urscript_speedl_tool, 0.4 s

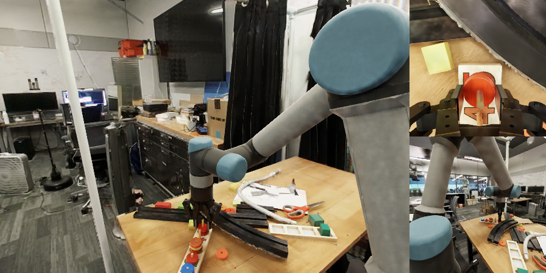R -17 476 634, 0 100 0, 97 0 -25, 33. Camera 524, -1 25 97, 100 2 0

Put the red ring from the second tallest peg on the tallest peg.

speedl(in_tool([0.000, 0.000, 0.001, 0.00, 0.00, 0.00]), a=5)
rq_move(255)
